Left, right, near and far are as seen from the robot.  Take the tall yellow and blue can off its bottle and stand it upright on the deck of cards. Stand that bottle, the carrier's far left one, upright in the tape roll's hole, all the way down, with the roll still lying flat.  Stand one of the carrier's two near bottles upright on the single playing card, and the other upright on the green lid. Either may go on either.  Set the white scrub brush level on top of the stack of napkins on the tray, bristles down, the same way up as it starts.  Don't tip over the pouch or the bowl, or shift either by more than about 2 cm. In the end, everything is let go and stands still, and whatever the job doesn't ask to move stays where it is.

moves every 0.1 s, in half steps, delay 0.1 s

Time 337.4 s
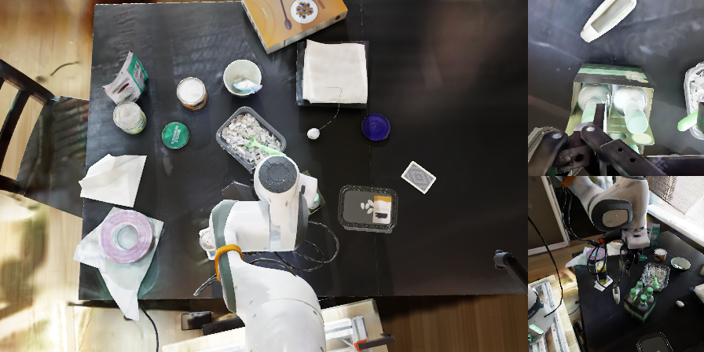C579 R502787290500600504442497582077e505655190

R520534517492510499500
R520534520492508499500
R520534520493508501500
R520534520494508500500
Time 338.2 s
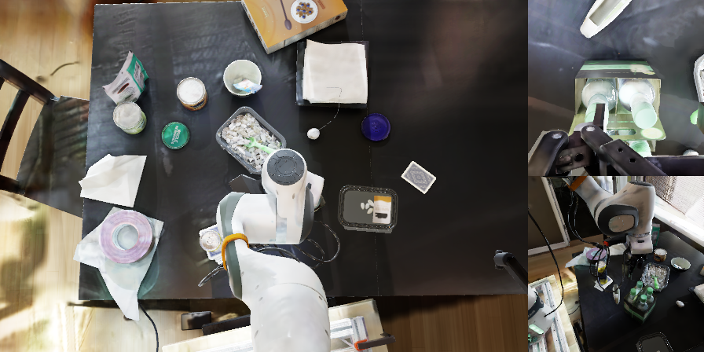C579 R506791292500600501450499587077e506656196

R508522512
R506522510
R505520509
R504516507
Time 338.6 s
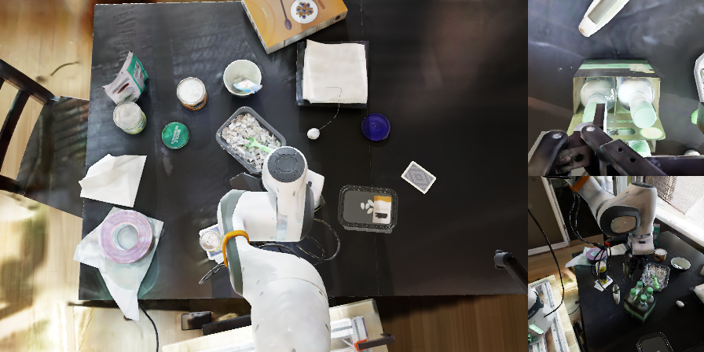C579 R506792293500600501450499587077e506656198

R502508506
hold
hold
R499496496
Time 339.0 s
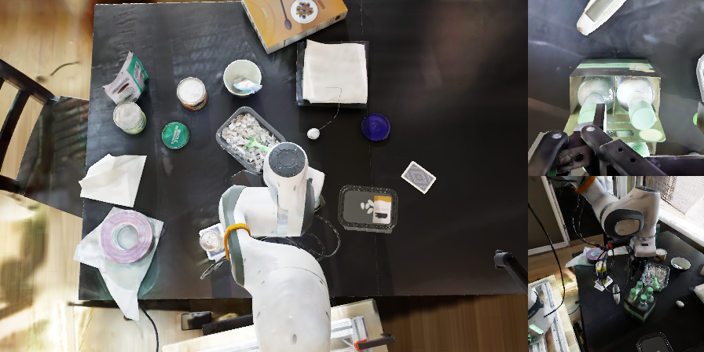C579 R507794294500600499451501587077e506657201

R500496494
R500496494
R500496494
R500496494
R500496494
R500496494
R500496494
R499498493
R499500493
R499500493
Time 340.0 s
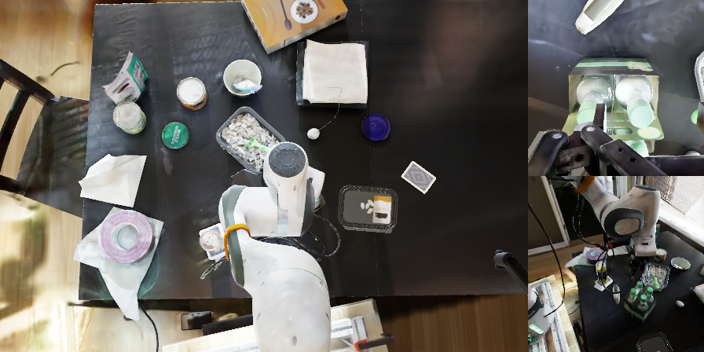C579 R507794294500600500451500587077e506657200

R499500496
hold
hold
hold
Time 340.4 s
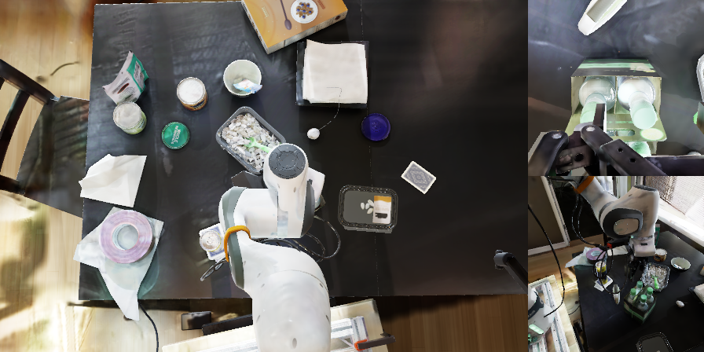C579 R507794294500600500451500587077e506657200

hold
R500524500500500500463
R500544500500500500463
R500550503501500502465
R505556512503500500475
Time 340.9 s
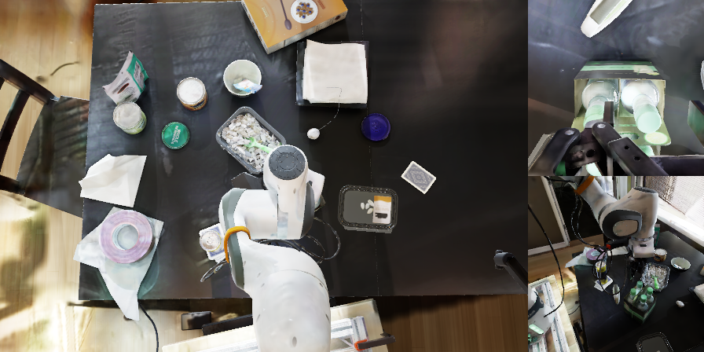C579 R507795292500600499451501587059e506657200

R509556516503500500485
R511550519503500500495
R511540519
R514530522
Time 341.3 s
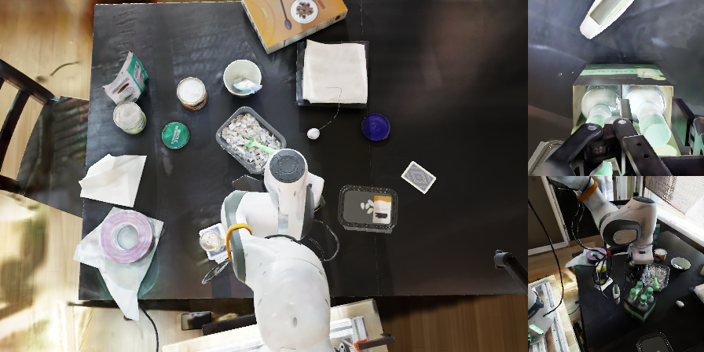C579 R507801292500600499451501587039e506658204

R515522524
R518518527
R520518530
R522518531
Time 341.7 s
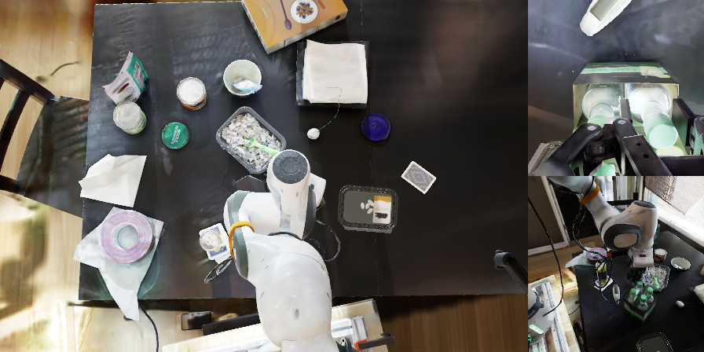C579 R509803292500600498452501588040e507659207

R519518531
R515518529
R509516526
R508514525
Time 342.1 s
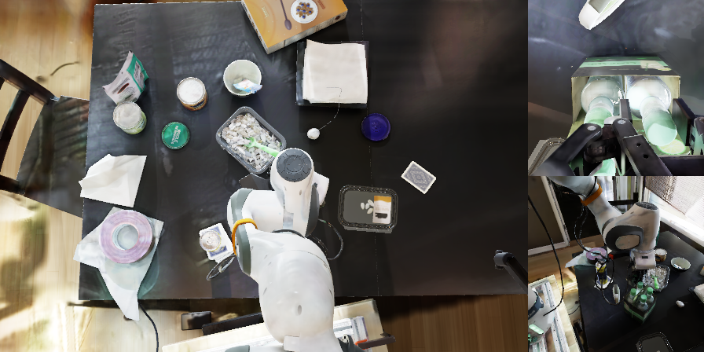C579 R511804293500600499452501588040e507659208

R507514523
R507514523
R506512519
R503510513
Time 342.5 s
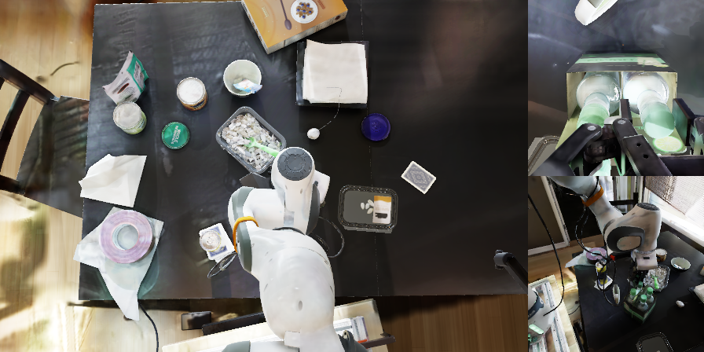C579 R511805295500600499451500587040e507660209

R501506507
hold
hold
R499496498
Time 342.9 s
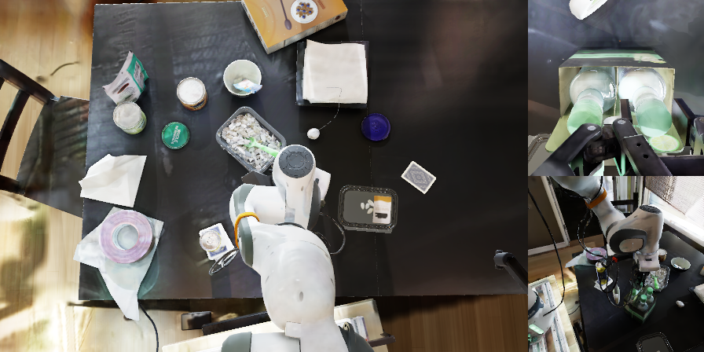C579 R512806297500600500450500587040e508661211

R497496497
R497496497
R497496497
R497496497
R497496497
R497496497
R497496497
R497496497500500500460
R497498497500500500460
R499498496500500500462
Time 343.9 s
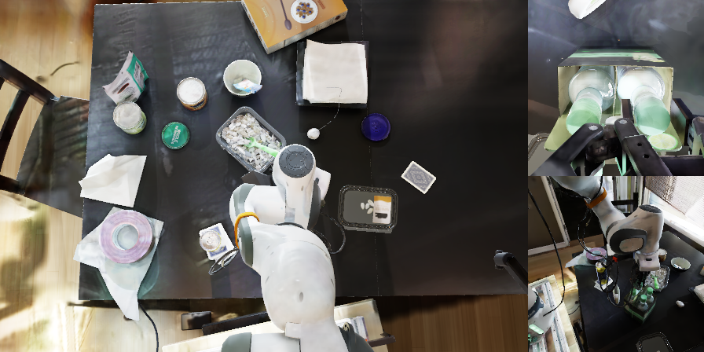C579 R512806297500600500450500587032e508661211

R498500494500500500472
R498498494500500500474
R498498494500500500474
R499472496500500500474
R497446497
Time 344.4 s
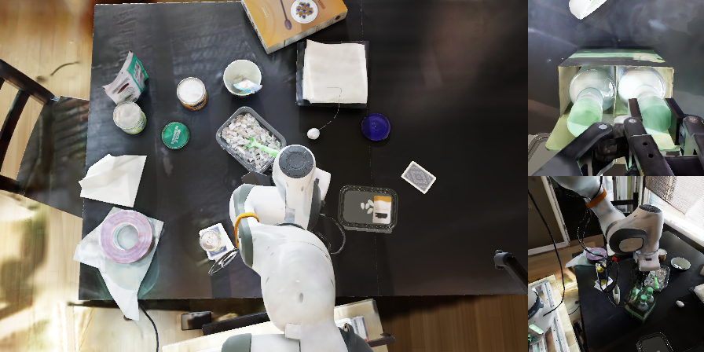C579 R512806297500600500450500587026e508661210

R499414498
R497392497
R499380498
R499376498
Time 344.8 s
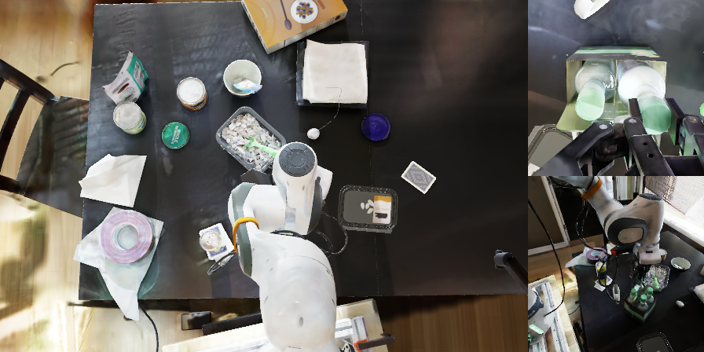C579 R512796296500600501450500587026e507658203

R498376501
R500376503
R497364503
R494350505
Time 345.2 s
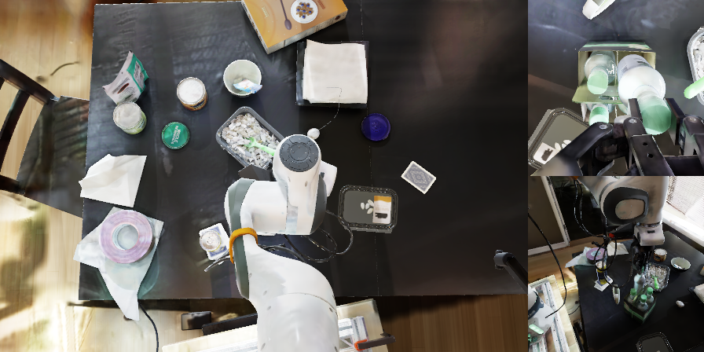C579 R512781296500600501450499587026e507655192

R467374499
R444404493
R422434486
R438462490
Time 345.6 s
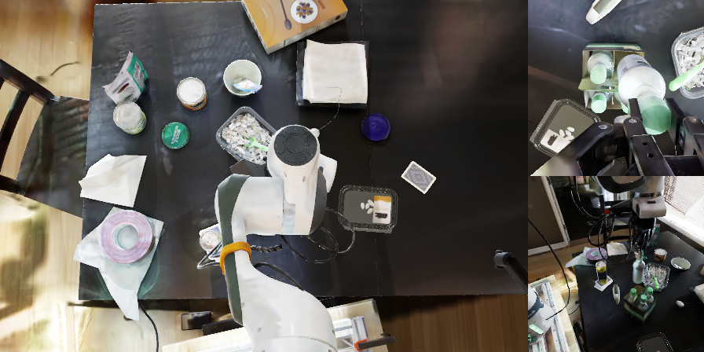C579 R507761294500600501449499586026e506654181

R436478489497506500490
R431488488497508500490
R419494483497508500490
R432494485497506500490
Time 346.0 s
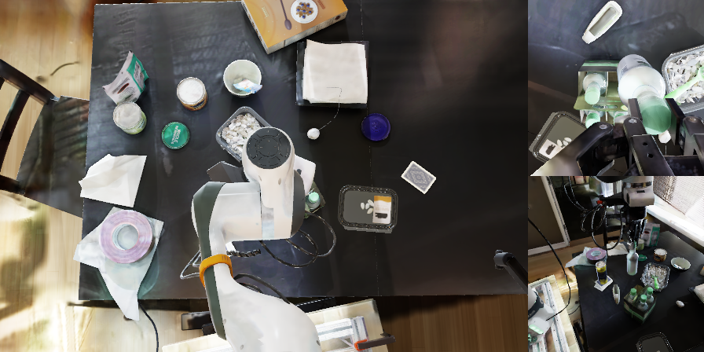C579 R496759292500600501448499586026e504654178

R428494483497506500490
R425494480498506501490
R415494478500506500490
R431494481500506500490
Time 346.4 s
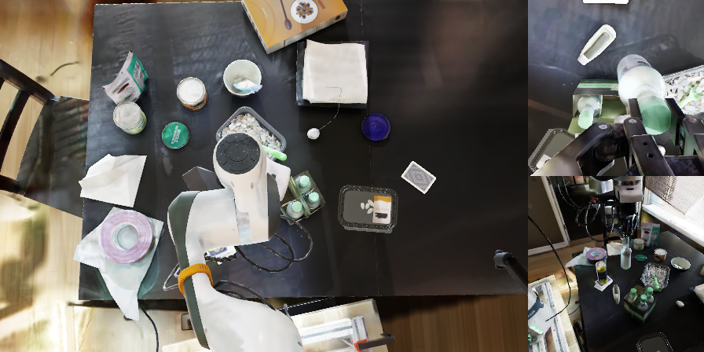C579 R486759289500600500448500585026e503654177

R429494482500506500490
R425494483500508500490
R415494481500508500490
R427494486500508500490
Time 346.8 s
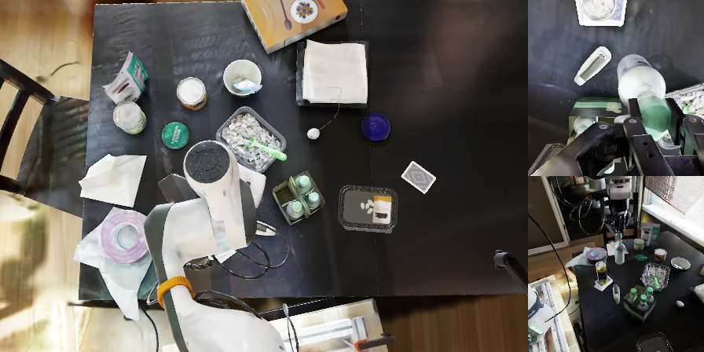C579 R473759285500600500448500585026e502654176

R424496486500506500490
R423496487500506500490
R412498486500506500490
R425498493501506502490
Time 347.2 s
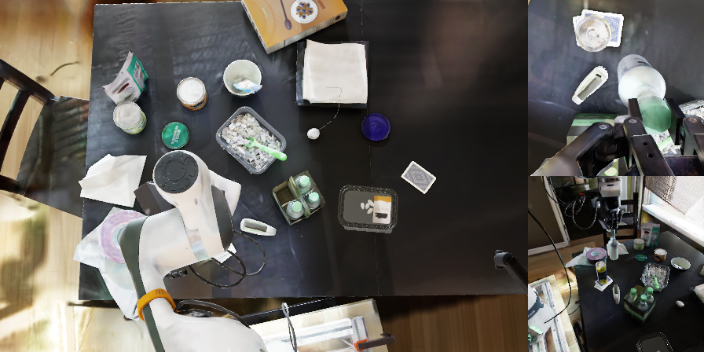C579 R462760281501600500448500585026e501654175

R421508497500506503490
R418516499500508503490
R406524501500508503490
R419522507500506503490
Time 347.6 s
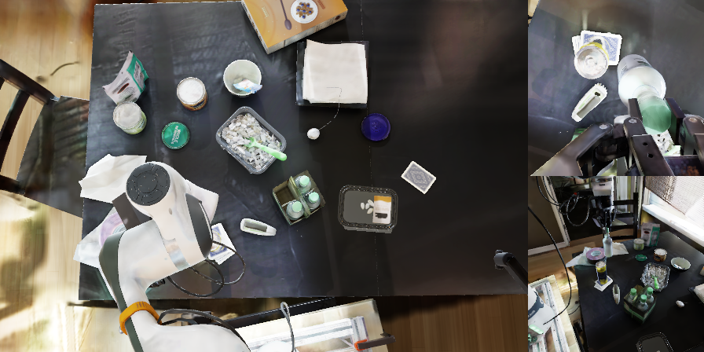C579 R452761277501600500448501586026e500655175

R414526508500506503490
R410528509501506504490
R402532505501506504490
R414526508500506503490
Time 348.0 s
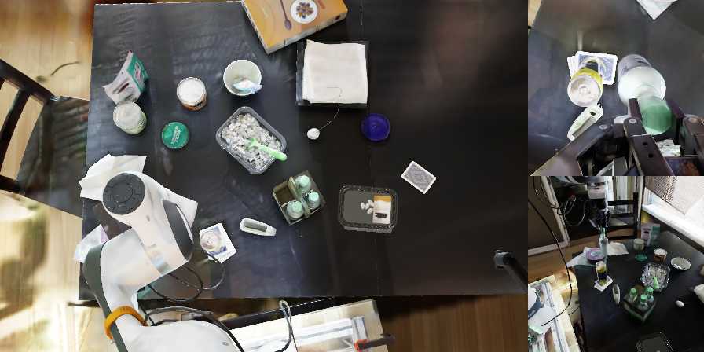C579 R441766274501600500449501586026e498655179

R412526508
R410528509
R402532508
R417526511
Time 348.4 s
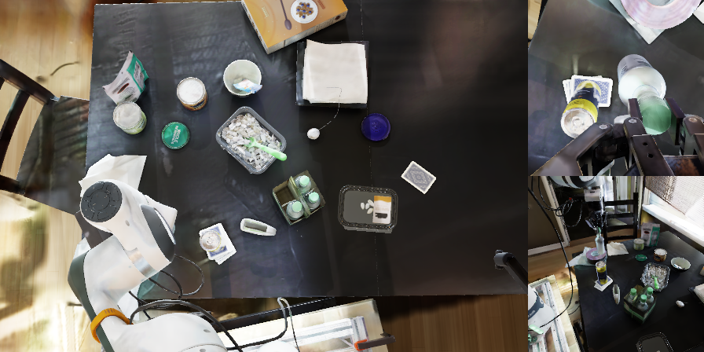C579 R430771270500600499449501586026e496655184

R414528511
R410530512
R400534509
R411530510
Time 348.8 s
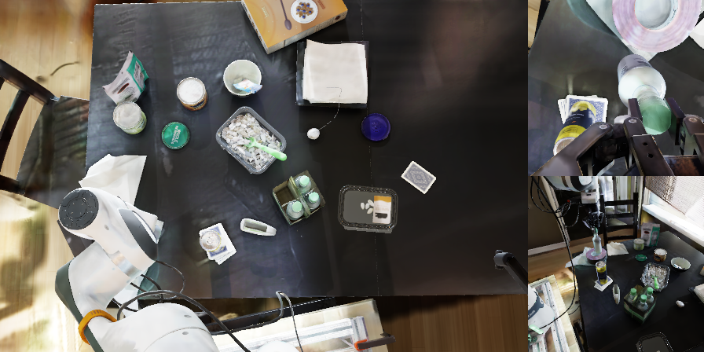C579 R421775268500600499449501586026e493656189

R410534509
R411534510
R411534510
R417532511
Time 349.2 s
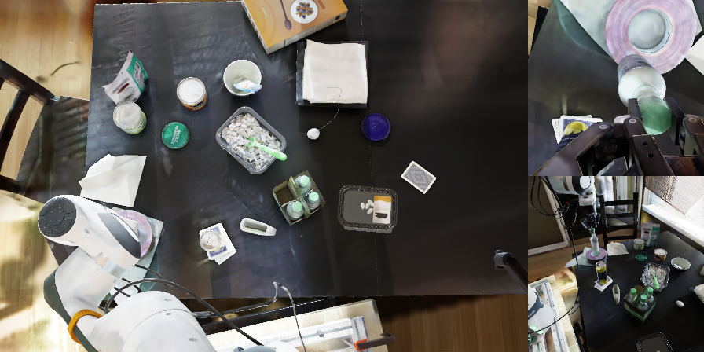C579 R409780265501600499449501586026e489658197

R431524515
R443526517
R453526519
R460526518
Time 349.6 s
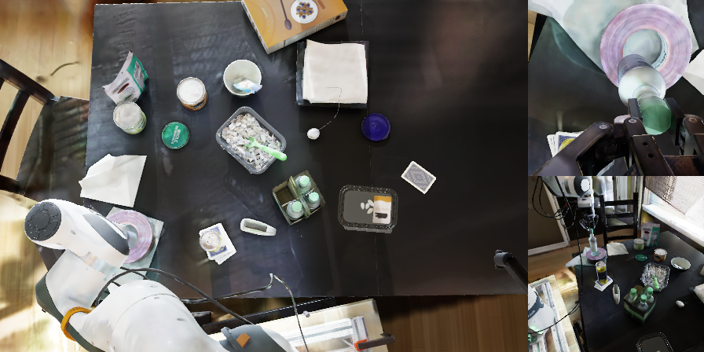C579 R402784264501600499449502586026e486660202

R463524518
R466522519
R467520520
R467518520
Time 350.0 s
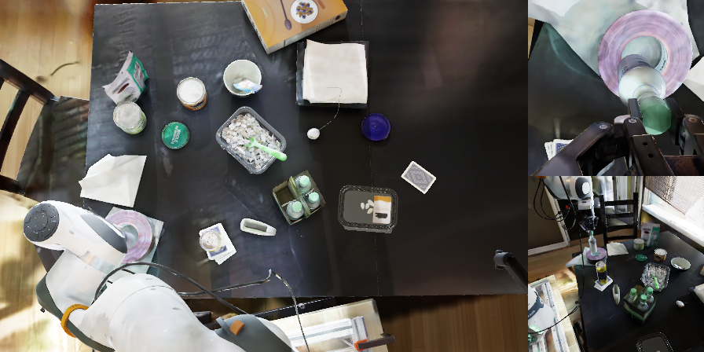C579 R401787263501600498449502586026e485661205

R467518520504504502490
R470514520504504502490
R474510522504504502490
R477506522503506503490
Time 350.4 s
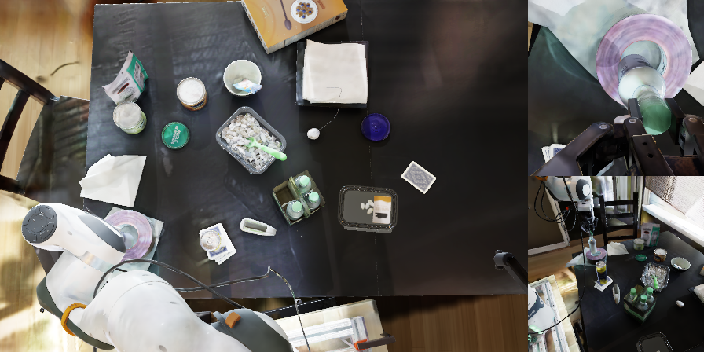C579 R399789263501600499449502586026e484663207

R480504523503506503490
R480502523503506503490
R481502521503504503490
R482504518
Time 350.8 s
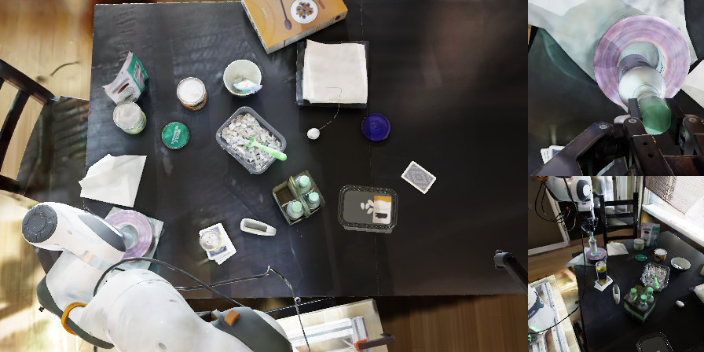C579 R398789264500600499450501586026e483663208

R488504513
R492504507
hold
hold
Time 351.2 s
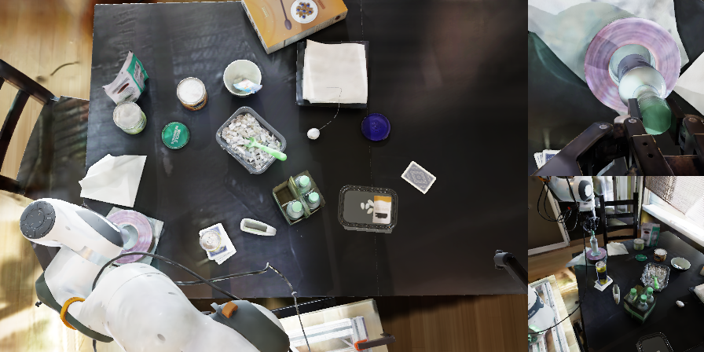C579 R396790266499600500450500587026e482664210

hold
R503498497
R503498497
R504498499
R504498499
R504498499
R504498499
R504498499
R506522500
R507544502
R507548499
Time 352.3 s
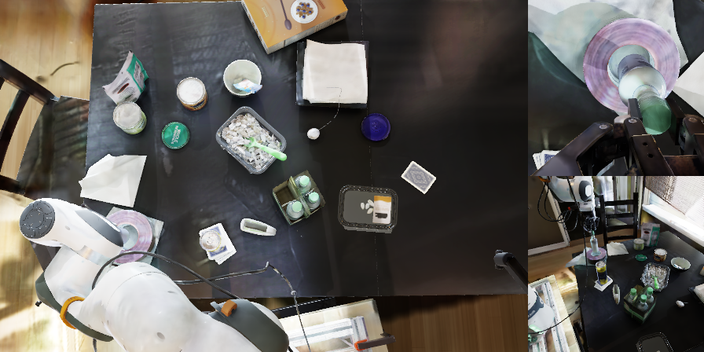C579 R396791266499600500450500587026e482664210

R502556496
R499554496
R496550495
R496544495
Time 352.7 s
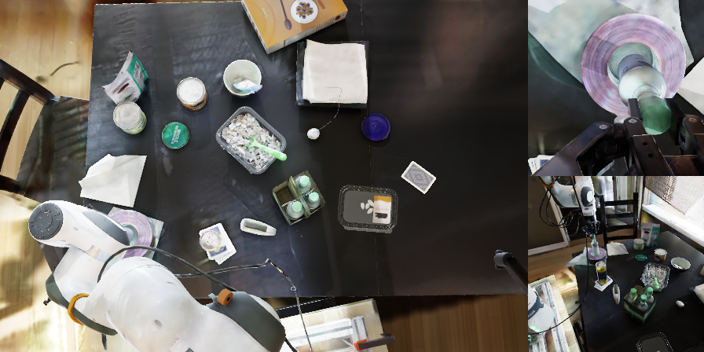C579 R397797266500600500450500587026e481666213

R497538497
R497534497
R497530497
R497530497
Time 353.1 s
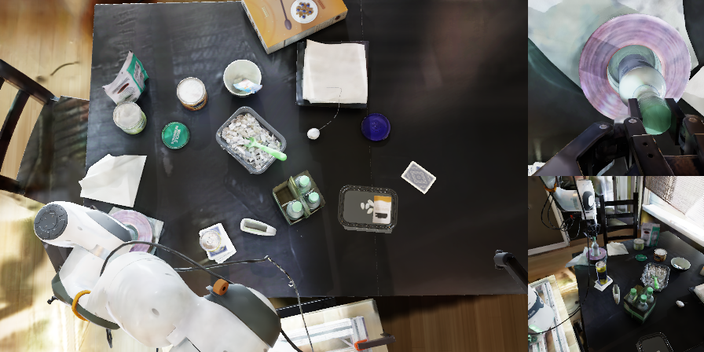C579 R397801266500600500450500587026e479668215

R497530497
R497524497
R498518494
R496514495
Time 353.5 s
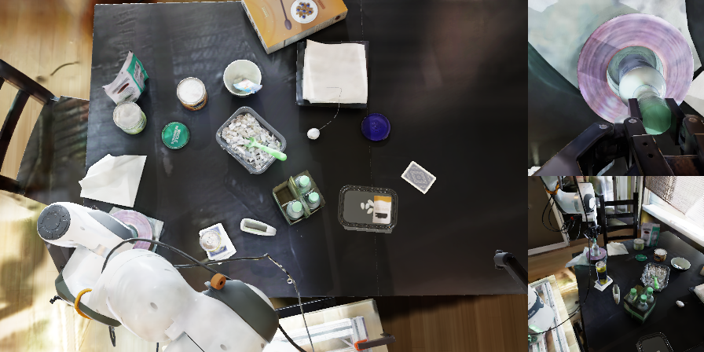C579 R397804266500600500450500587026e479669217

R497510497
R497510497
R497510497
R497508497
R499506498
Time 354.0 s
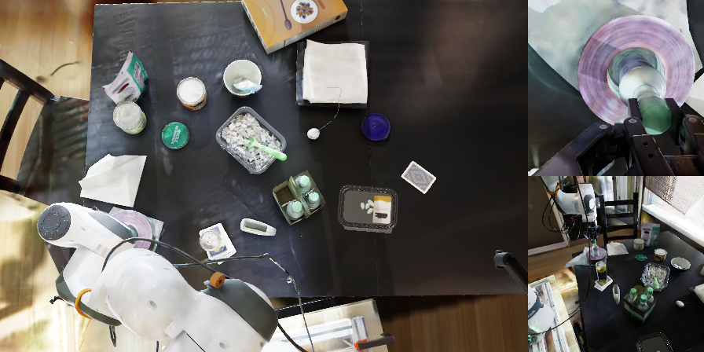C579 R397805266500600500450500587026e478669217

hold
hold
hold
R500498500500500500522
